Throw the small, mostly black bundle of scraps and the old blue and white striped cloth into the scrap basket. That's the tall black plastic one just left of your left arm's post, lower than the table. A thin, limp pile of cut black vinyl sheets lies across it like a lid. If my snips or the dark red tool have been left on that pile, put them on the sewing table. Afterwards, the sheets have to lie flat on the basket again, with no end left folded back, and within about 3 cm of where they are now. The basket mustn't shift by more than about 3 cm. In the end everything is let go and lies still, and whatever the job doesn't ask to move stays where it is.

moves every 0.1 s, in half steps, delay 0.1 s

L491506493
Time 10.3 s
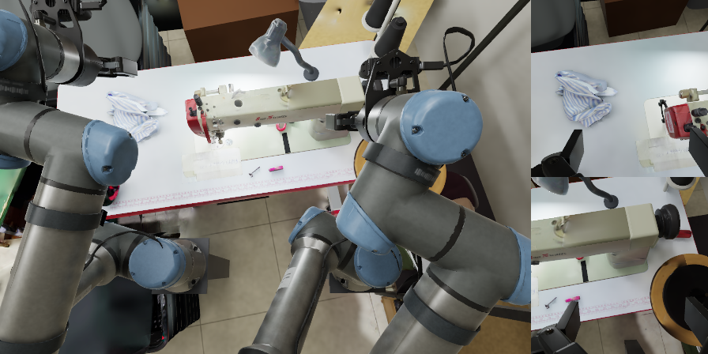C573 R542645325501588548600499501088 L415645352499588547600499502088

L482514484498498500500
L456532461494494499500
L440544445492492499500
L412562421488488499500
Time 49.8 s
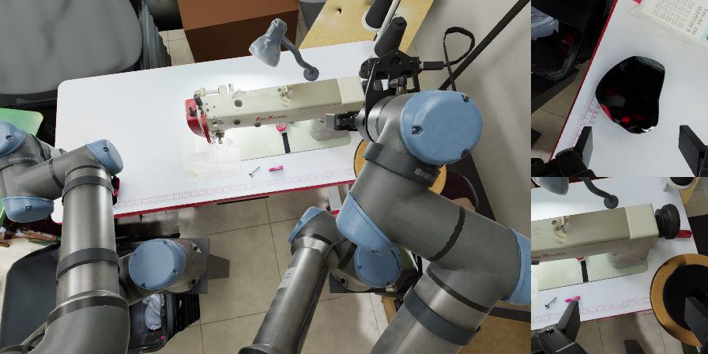C573 R542645325501588548600499501088 L369717312500600501444500583074

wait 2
L500514498498500500514
L498524498498500500514
L496552500500498500513
L494574497
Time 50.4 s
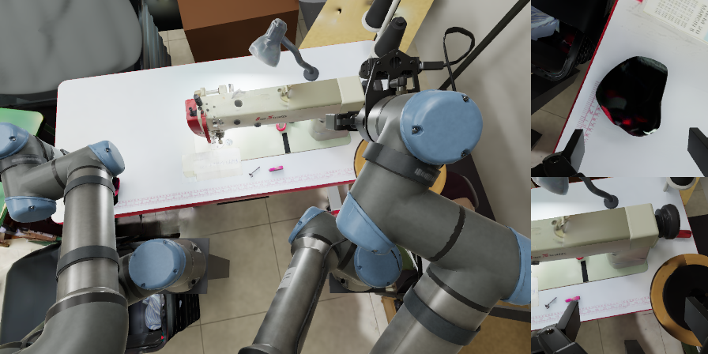C573 R542645325501588548600499501088 L369720312500600500444500583087

L496582498
L496572498
L498556498
L498546498
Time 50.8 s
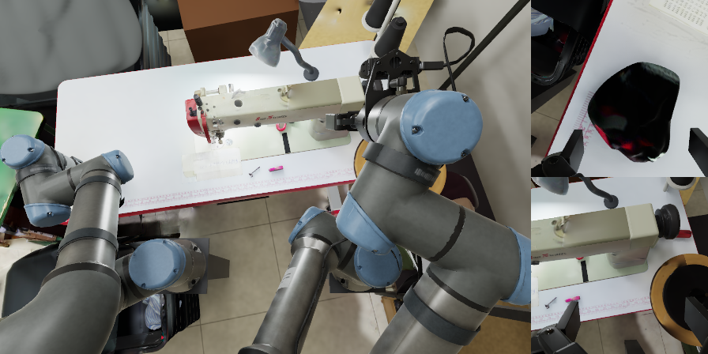C573 R542645325501588548600499501088 L368733312500600500443500582087

L500540498
L500540500
L500536498
L500530500
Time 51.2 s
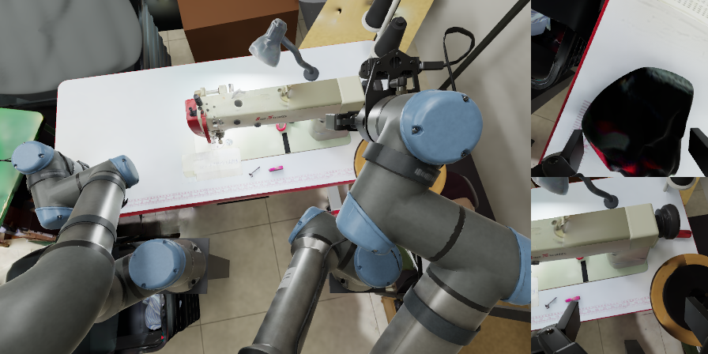C573 R542645325501588548600499501088 L368741312500600500443500582087

L500518500
L500508500
hold
hold
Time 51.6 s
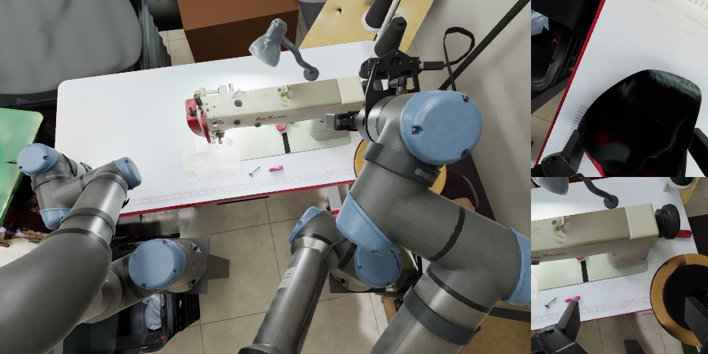C573 R542645325501588548600499501088 L368744312500600500443500582087

hold
L500500500498500500460
L500500500498500500460
L500500500500500500460
L500500500500500500473
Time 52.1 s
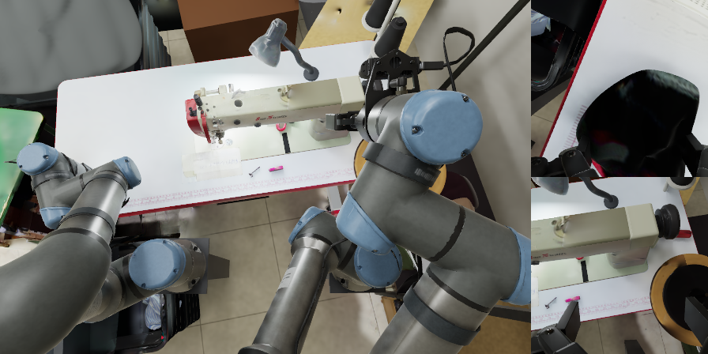C573 R542645325501588548600499501088 L368744312500600500443500582068

L500500500500500500478
L500500500500500500478
L498500500500500500478
hold
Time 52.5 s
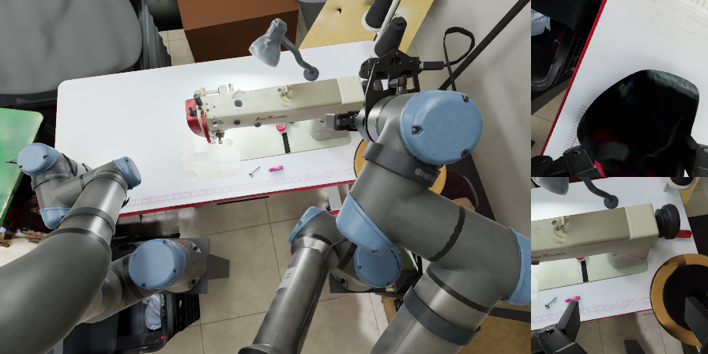C573 R542645325501588548600499501088 L368744312500600500443500582066

hold
hold
hold
L498486500500504500490
L496474498500506500490
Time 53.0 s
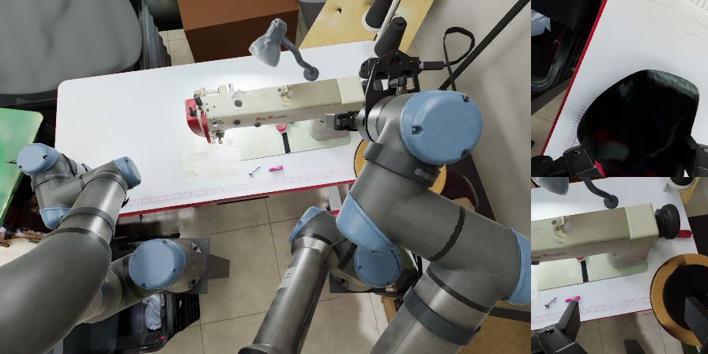C573 R542645325501588548600499501088 L368744311500600499443501582066

L493436495502514500490
L489408493502520500490
L475386469502528500490
L464388444500530500490
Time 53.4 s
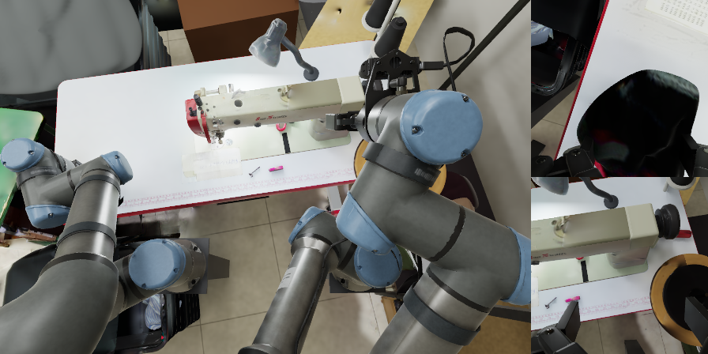C573 R542645325501588548600499501088 L367732310501600499452501587066

L451420404502548502490
L445452383503566506490
L441490362503572506490
L440504356501568506490
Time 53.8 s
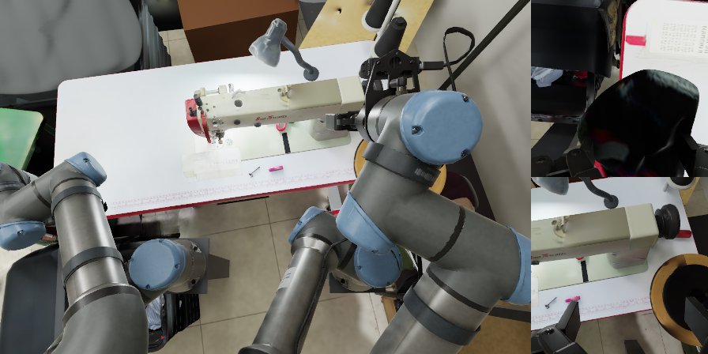C573 R542645325501588548600499501088 L358719293499600500482499598066

L447518351502564504490
L455526348501566506490
L477538348502566504490
L493546348502566504490
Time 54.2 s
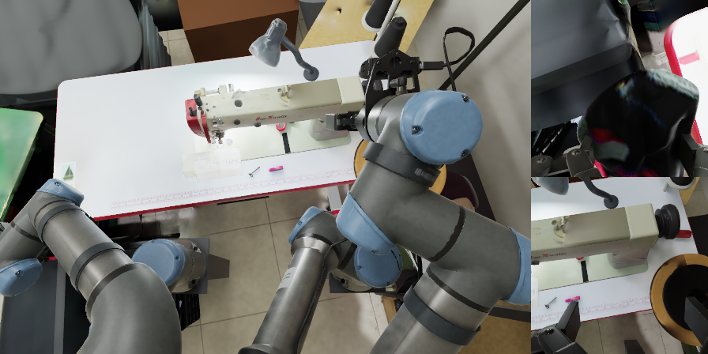C573 R542645325501588548600499501088 L348722266496600503524498597066

L521558353502564504490
L538564359502562504490
L559574372502562504490
L568580381502564504490
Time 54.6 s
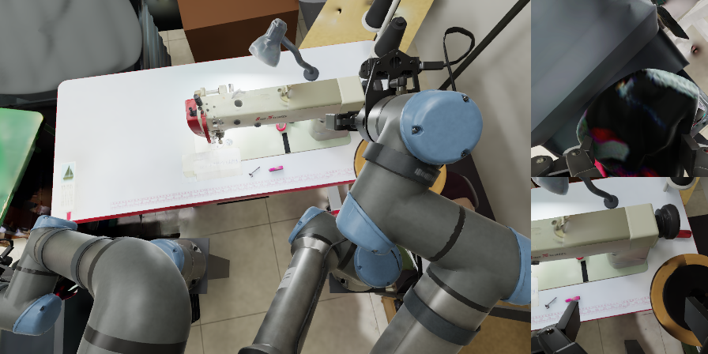C573 R542645325501588548600499501088 L352733239494600506561499579066

L580594397507564513490
L585600409514562522490
L591612430519562528490
L591616444523562531490
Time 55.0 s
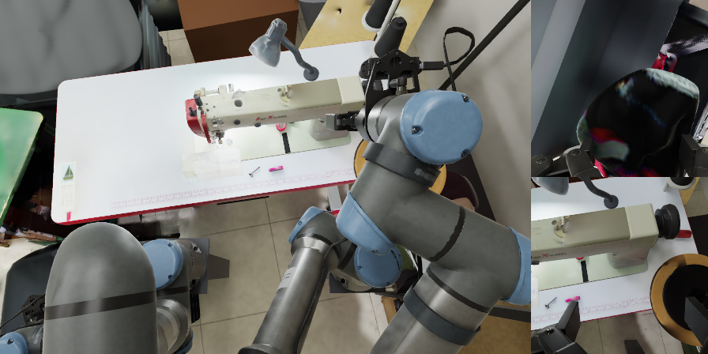C573 R542645325501588548600499501088 L366749221488598514587504549066

L585618464523558529490
L572616472521554527490
L552618482512532516490
L540622485505514509490
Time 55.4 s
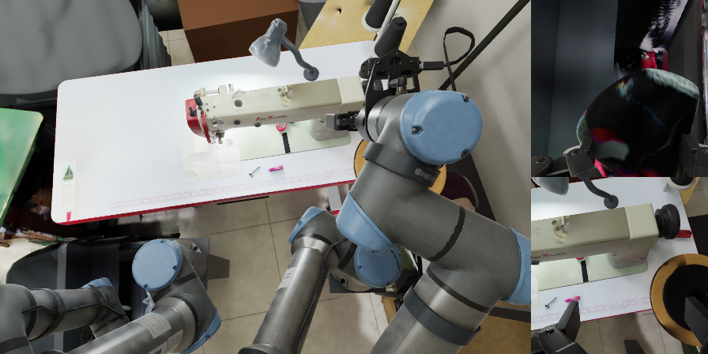C573 R542645325501588548600499501088 L380771213479592533597516517066

L525620495
L516614500
L506584503
L506556503
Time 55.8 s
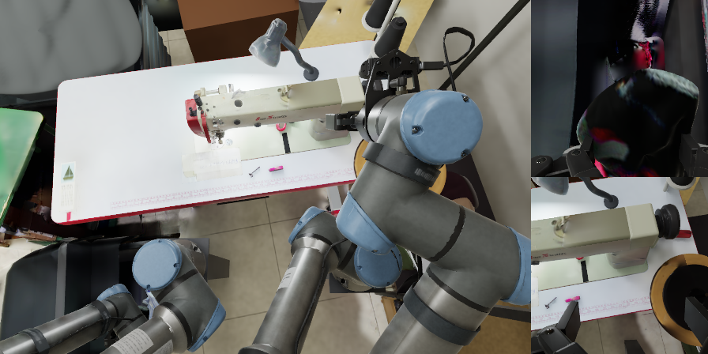C573 R542645325501588548600499501088 L384792212478591535597518514066

L502524500
L502510500
hold
hold
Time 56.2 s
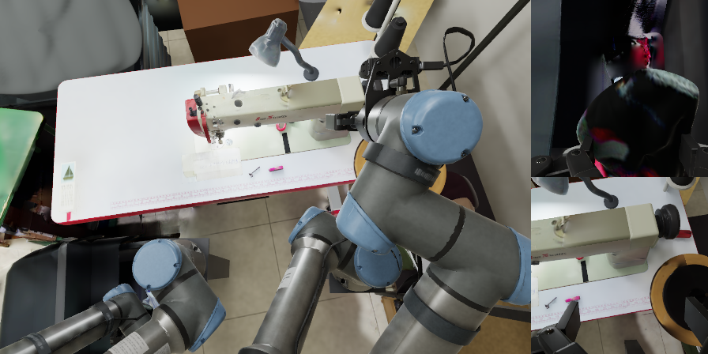C573 R542645325501588548600499501088 L385797212479591535597518514066

hold
L500500500500500500522
L500500500500500500522
L500498500500500500522
L500498500500500500515
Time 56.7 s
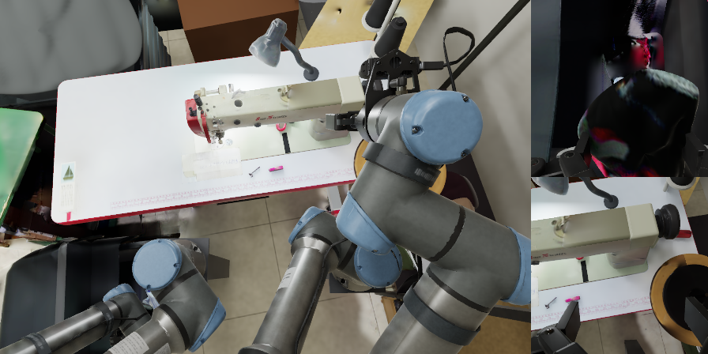C573 R542645325501588548600499501088 L385797212479591535597518514079

hold
hold
L498488496
L499476494
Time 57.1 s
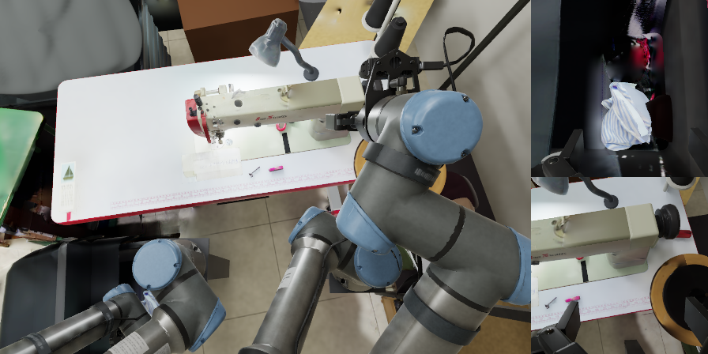C573 R542645325501588548600499501088 L385797212479591535597517514087

L494452483
L491434475
L463440451495500524500
L443456439493500545500
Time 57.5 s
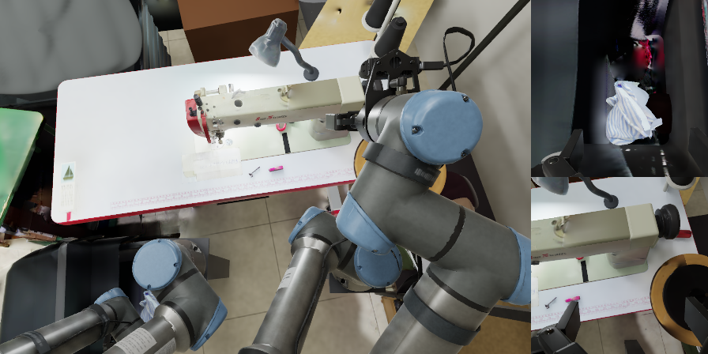C573 R542645325501588548600499501088 L384788209477591535597519514087

L433478436492500555500
L440486443495500546500
L456496461497500530500
L471498472498500520500
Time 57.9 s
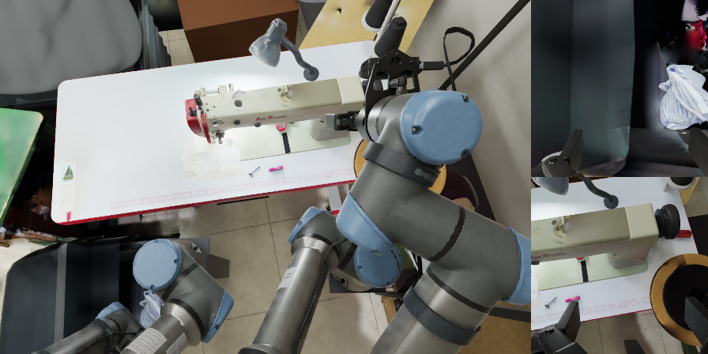C573 R542645325501588548600499501088 L372783198451582530587547513087

L489502491499500508500
L496502496
hold
hold
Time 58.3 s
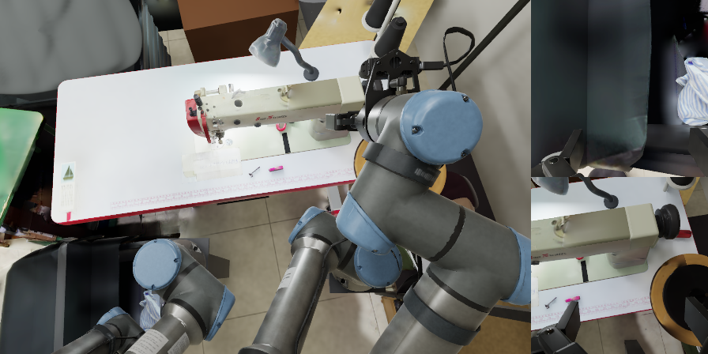C573 R542645325501588548600499501088 L370783195446579530584553512087

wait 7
L490508501500500500488
L480516502500500500488
L463528506500500500489
L457536509
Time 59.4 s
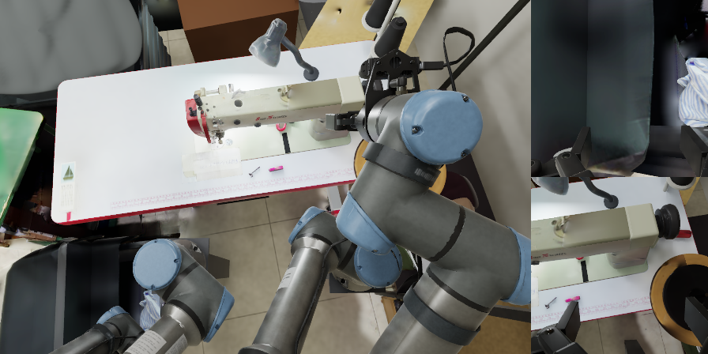C573 R542645325501588548600499501088 L368785196446579530584553512076

L458536511
L469534510
L475530509
L477530511
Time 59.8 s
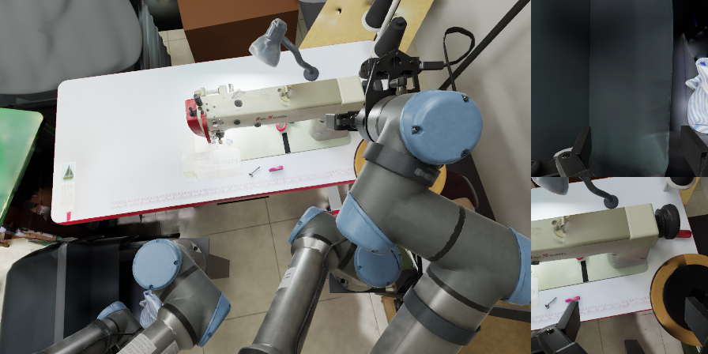C573 R542645325501588548600499501088 L361791198446579530584552512076

L479522508
L483516506
L484510500
L484508500
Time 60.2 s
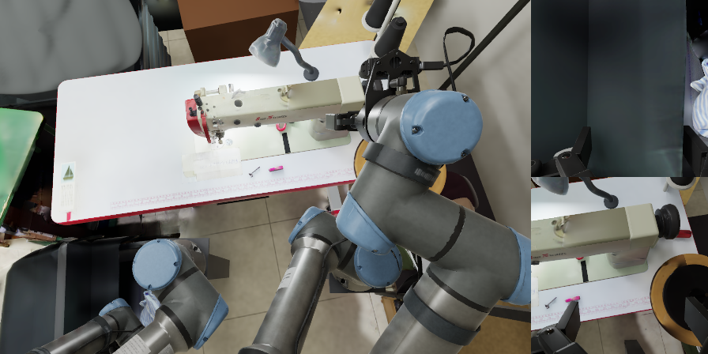C573 R542645325501588548600499501088 L357795199446579530584552512076

L488504499
L494500501
L498490500500500504500
L498480500499500506500
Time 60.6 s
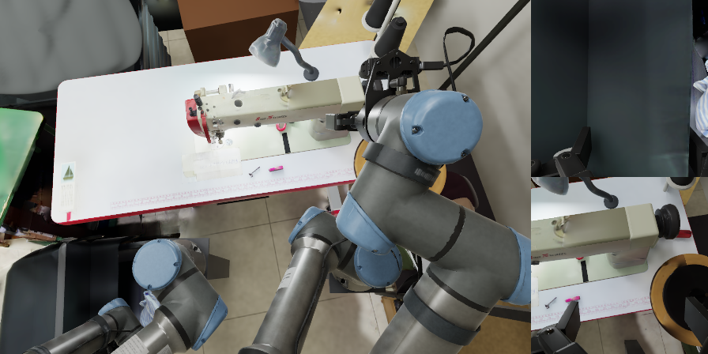C573 R542645325501588548600499501088 L355796199446579530584552512076

L496466500499500512500
L492456499496500514500
L486448496496500516500
L486448496496500516500
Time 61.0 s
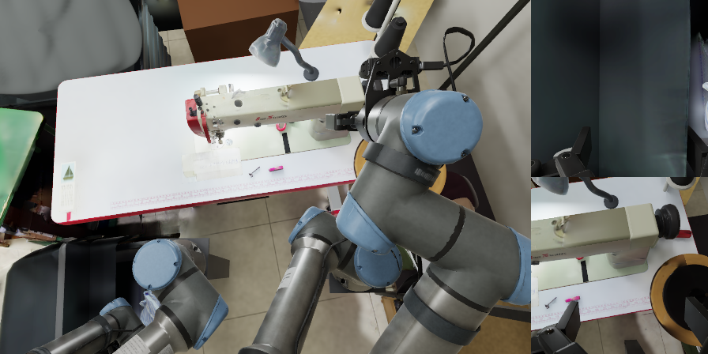C573 R542645325501588548600499501088 L355791199442576529581558512076

L486456496498500514500
L488466497499500512500
L490478497499500506500
L494486497
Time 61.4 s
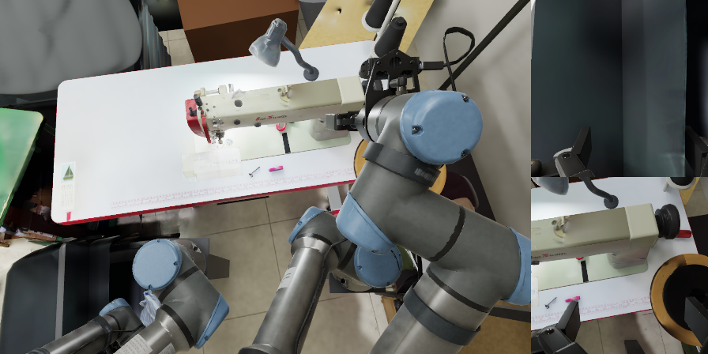C573 R542645325501588548600499501088 L353784199436572529576563512076

L498492498
L498496498
L498496498
L498496498
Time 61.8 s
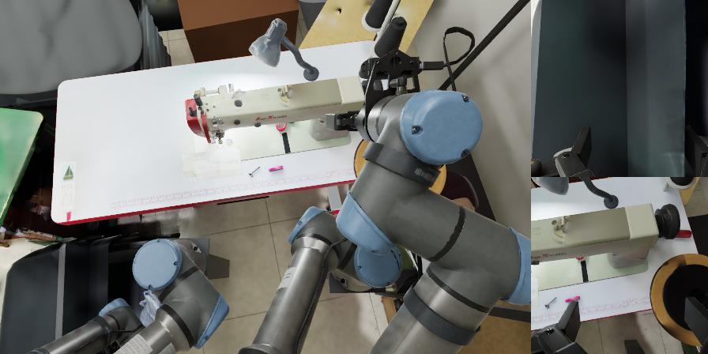C573 R542645325501588548600499501088 L353784199436571529576564512076

hold
hold
hold
hold
L500500500500500500460
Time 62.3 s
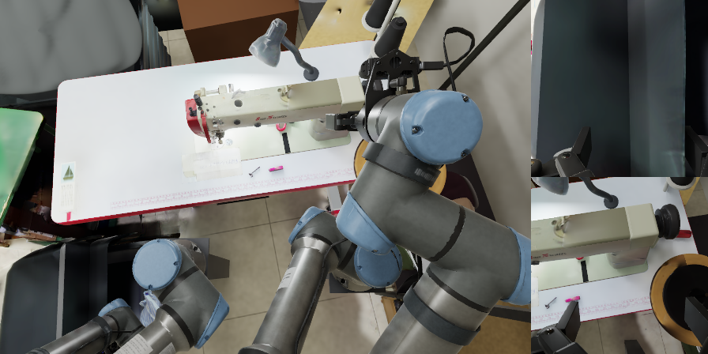C573 R542645325501588548600499501088 L352783199436571528576564511076

L500500500500500500460
L500500500500500500460
L500500500500500500460
L500500500500500500460
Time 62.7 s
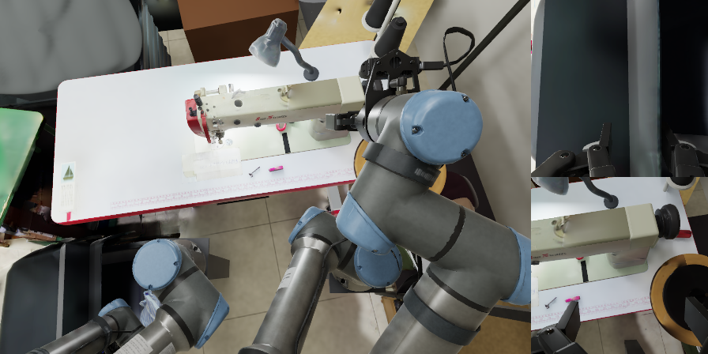C573 R542645325501588548600499501088 L352783199436571528576564511039

L500500500500500500464
L500500500500500500480
L500500500500500500491
L500500500500500500492
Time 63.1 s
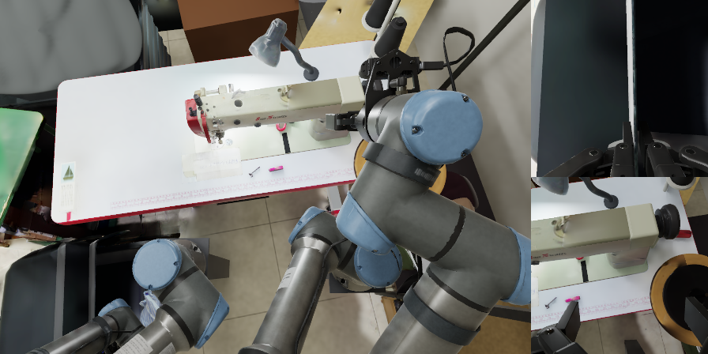C573 R542645325501588548600499501088 L352783199436571528576564511009

L500500500500500500492
L510496501
L520492502500500496492
L541484507501500490492
L556480506502500486492
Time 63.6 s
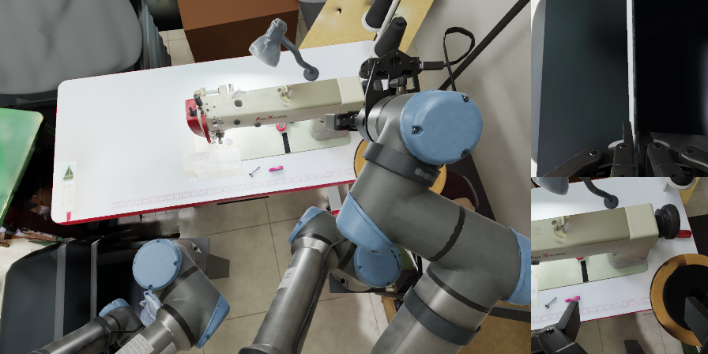C573 R542645325501588548600499501088 L355782199437572529577563512008

L574482509503500478492
L577488509503500470492
L570494508503500472492
L556496504503500478492
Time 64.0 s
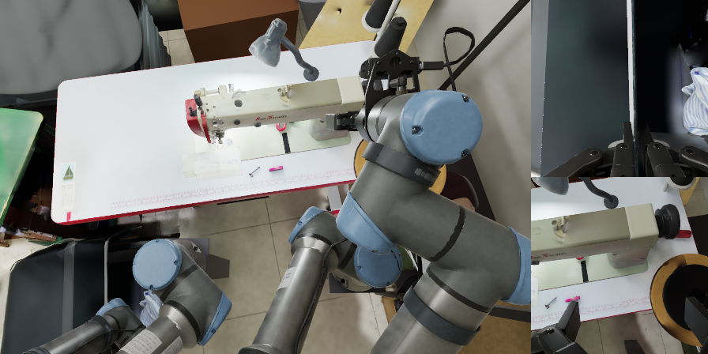C573 R542645325501588548600499501088 L368779201448580530585551513008

L546502503501500488492
L544502505501500492492
L538504504
L532504504500500496492
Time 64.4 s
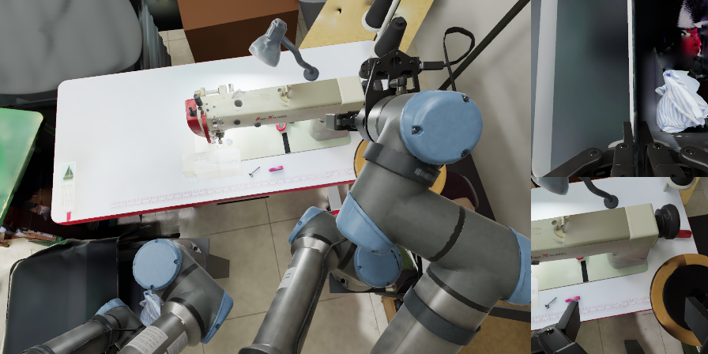C573 R542645325501588548600499501088 L376780202455584531589543513008

L518502502
L508502501
hold
hold
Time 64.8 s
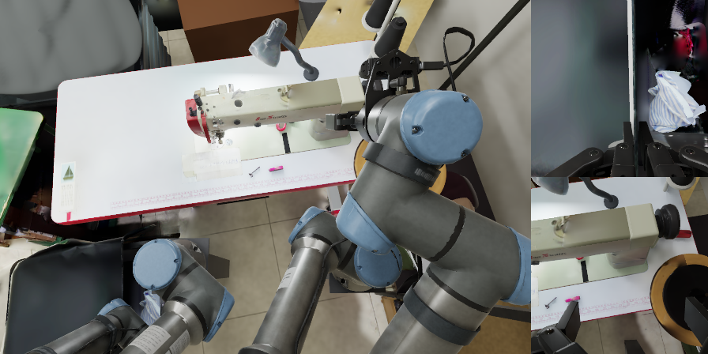C573 R542645325501588548600499501088 L379780202456584531590542513008

hold
L502500500500500500540
L502500500500500500540
L502500500500500500540
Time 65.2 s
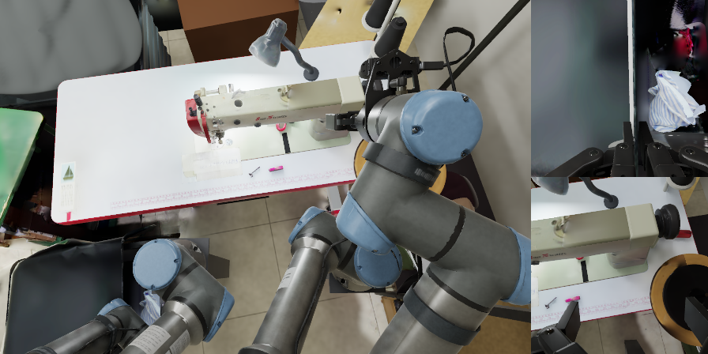C573 R542645325501588548600499501088 L379780202456584531590542513014

L500500500500500500540
L500500500500500500540
L500500500500500500538
L500500500500500500525
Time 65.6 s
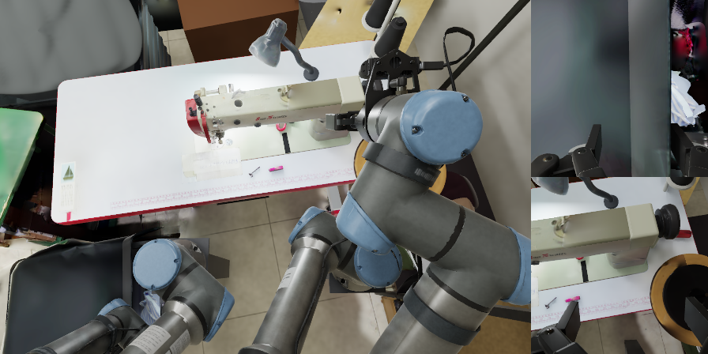C573 R542645325501588548600499501088 L379780202456584531590542513066

L500500500500500500512
L506512503
L509524505
L519544510
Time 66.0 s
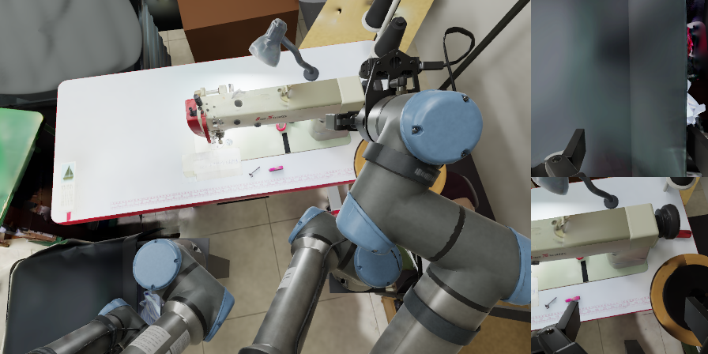C573 R542645325501588548600499501088 L380781202456584531590543513085

L523554511
L527554507
L530546503
L534514498
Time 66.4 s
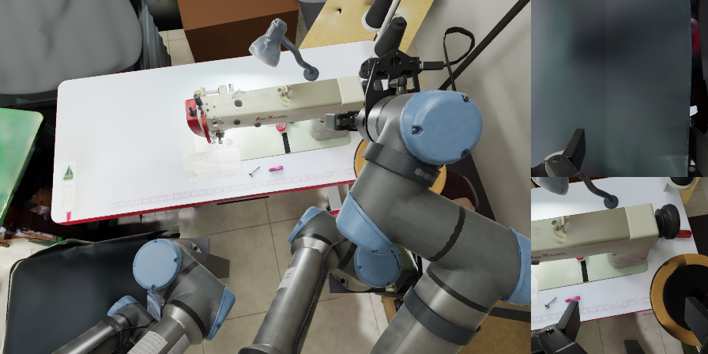C573 R542645325501588548600499501088 L384789204456584531590542513085

L537490496
L536452486
L535430478
L513404473501500492500
